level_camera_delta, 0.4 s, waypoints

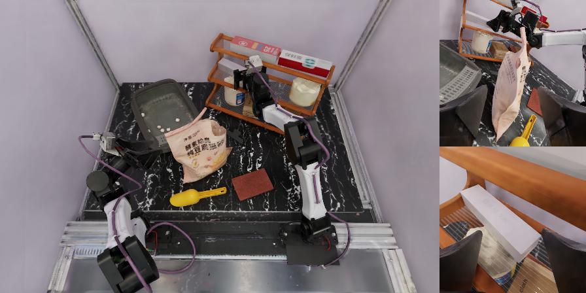R 99 750 816, -24 0 97, 97 -8 23, 84. L -237 684 406, 67 -18 72, 62 -41 -67, 74. Camera 948, -2 86 51, 100 2 0

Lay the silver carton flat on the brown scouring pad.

R491513496497469497501 L500500500500500500501
